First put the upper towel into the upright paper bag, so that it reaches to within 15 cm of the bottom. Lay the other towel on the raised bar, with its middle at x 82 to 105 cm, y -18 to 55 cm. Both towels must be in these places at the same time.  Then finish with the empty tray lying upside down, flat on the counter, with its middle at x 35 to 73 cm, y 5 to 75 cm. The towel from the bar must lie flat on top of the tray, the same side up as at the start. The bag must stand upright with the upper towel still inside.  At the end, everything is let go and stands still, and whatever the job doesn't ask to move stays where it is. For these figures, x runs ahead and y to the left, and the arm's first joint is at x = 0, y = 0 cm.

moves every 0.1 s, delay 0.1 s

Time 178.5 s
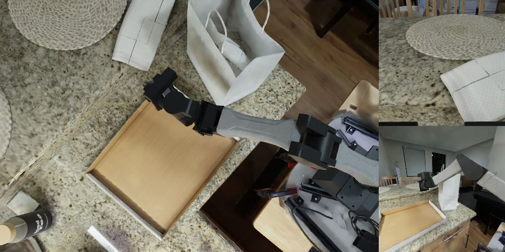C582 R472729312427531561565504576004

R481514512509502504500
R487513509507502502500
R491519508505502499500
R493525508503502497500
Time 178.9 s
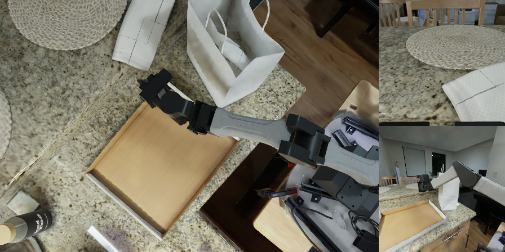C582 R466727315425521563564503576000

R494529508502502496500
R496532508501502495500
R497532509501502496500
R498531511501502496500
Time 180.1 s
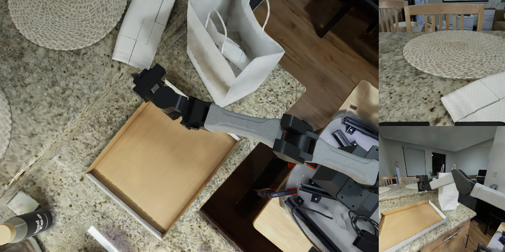C582 R462730319426520564565501576000

R502520500500500497500
R501507501
R500496501
R499494501
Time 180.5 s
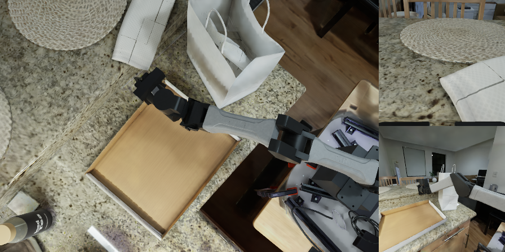C582 R463737319426523563565499576000

R499494501
R499494501
R499495501
R499495501
R500495501
R500496500
R500496500
R500497500
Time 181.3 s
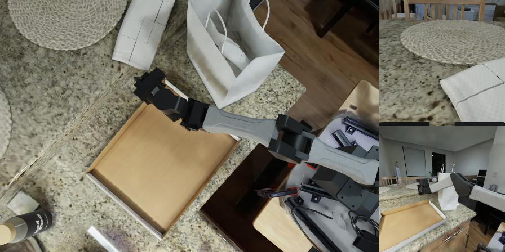C582 R463736319426522564565499576000

R500498500
R500497500
R500498500
R500498500
R500498500
R500498500
R500498500
R500498500
R500498500
R505496507
R510495514
R514495519500502500500
R515495519
R509494511
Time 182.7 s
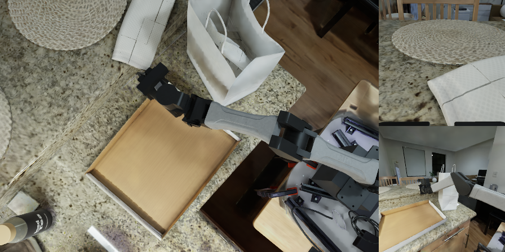C582 R467736325429522566568499573000

R506495506500500500500
R505495503
R505496503
R505496503
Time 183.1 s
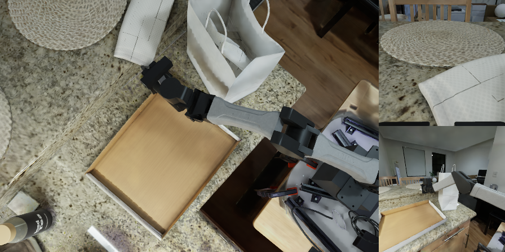C582 R468736328430522567569499572000

R505495504500500500500
R505495504
R505495503
R506495504
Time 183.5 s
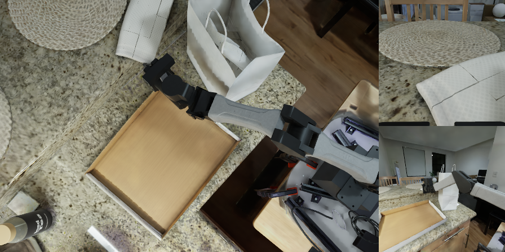C582 R470736330430522568570499572000

R505496504500500500500
R503496502
R501496499
R500496497
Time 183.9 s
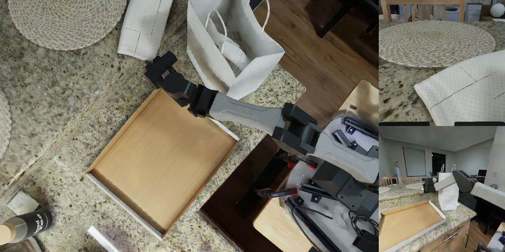C582 R471736332431522569571499571000

R500496497
R500496497
R500496497
R500496498
R499498498
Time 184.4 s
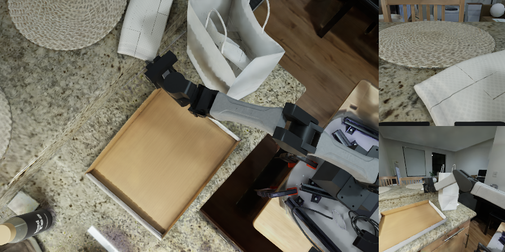C582 R471735332431522569571499571000

hold
R500502499
R500502499
hold
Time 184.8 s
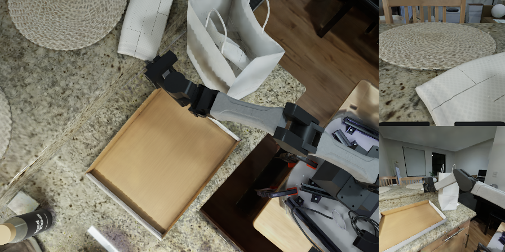C582 R471735331431522568570500571000

hold
hold
R504499487500500499514
R508498474499500499505
R515498467495500494506
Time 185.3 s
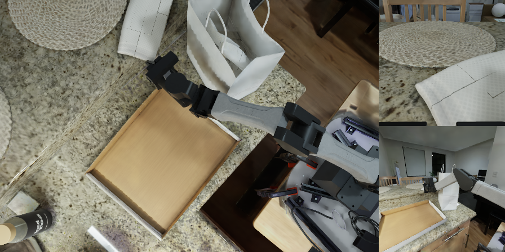C582 R474736330431524568570499572009

R516498461491499491500
R519498460488499488512
R522499463486500487507
R524503466484500486511
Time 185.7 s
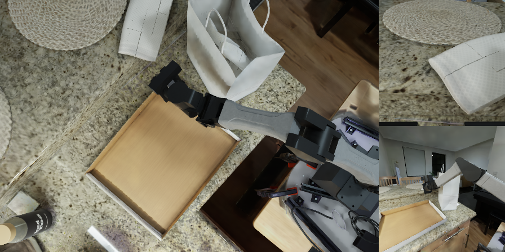C582 R480735319433539563567496574010

R524506467483500485507
R524510468483499486510
R521510468483499487505
R520509471482499487507
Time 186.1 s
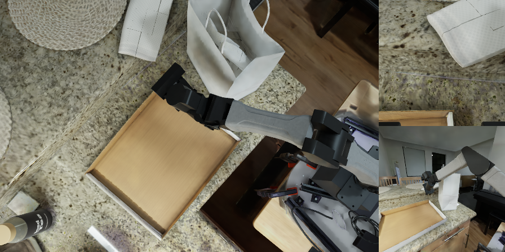C582 R494739309447567553566493575024

R518506474483499488500
R513502479484499491506
R514505483484499490500
R506504489488499495500
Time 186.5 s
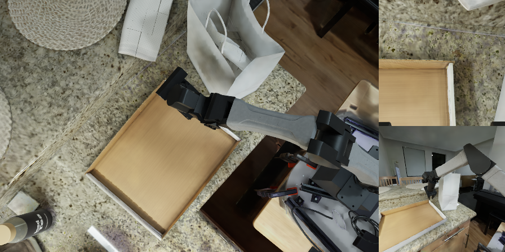C582 R503742301460583540564494577028

R506510493489500495500
R513519494488500491500
R515523494488500490500
R507524497492501493500
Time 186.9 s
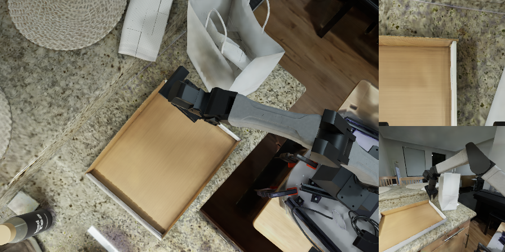C582 R508740297466590529562498579029

R507527496492501492506
R508528495493500492506
R508527496493500493500
R508525498494501493500
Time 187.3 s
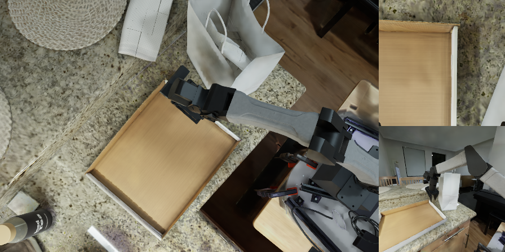C582 R511742296472593523561499579035

R508525499494501492500
R507525499494501493500
R507525498494501493500
R507524499495500494500
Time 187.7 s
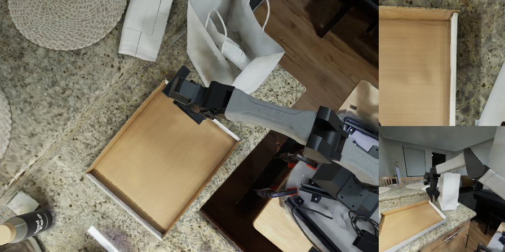C582 R513743294477596518561500579035

R504522500497500495500
R502521501498500496500
R502520501498500496500
R502520501498500496500
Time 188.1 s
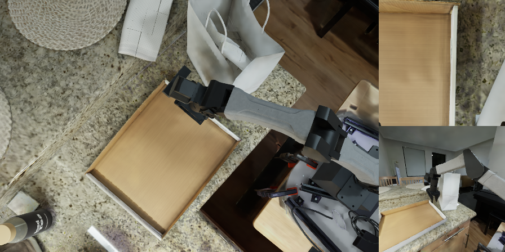C582 R514744294478596516561501579035

R502521501498501496500
R503519501499501496500
R503514500
R501505501
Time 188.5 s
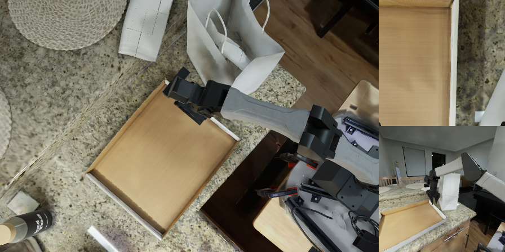C582 R515750294482597514561500579035

R499499501
R498497502
hold
hold
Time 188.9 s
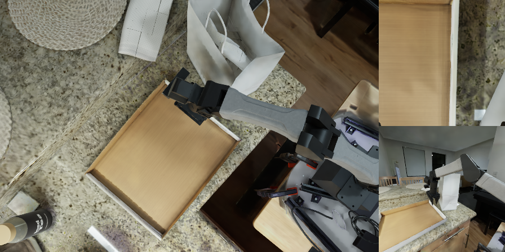C582 R515749294481597515561500579035

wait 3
R500512503
R499522506
R499524507
R499525506
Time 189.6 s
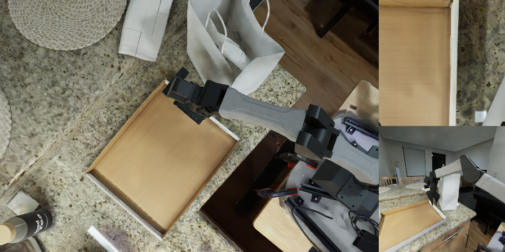C582 R514752295481597515562500579035

R498521505
R494516505
R494512504
R494507504
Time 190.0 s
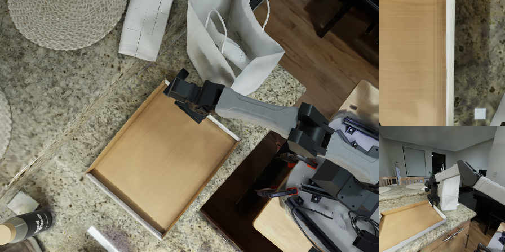C582 R515759296483598514562499578035

R495506503
R494507503
R494509504
R495510504
